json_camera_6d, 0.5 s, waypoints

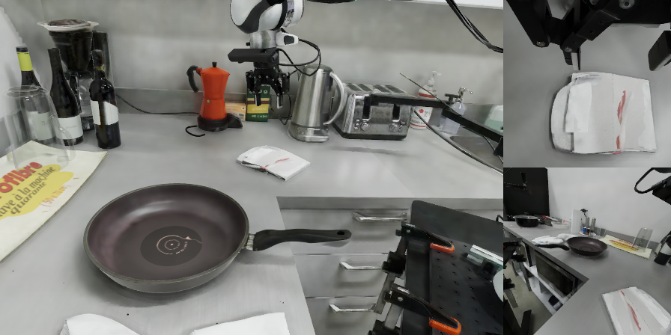R 52 -189 994, 8 89 45, 82 20 -54, 70. Camera 466, 7 -89 -46
{"arm": {"position": [0.052, -0.189, 0.994], "rotation": [0.566, -0.416, 0.712, 0.820, 0.200, -0.536], "gripper": 0.070}}

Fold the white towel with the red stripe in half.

{"done": true}
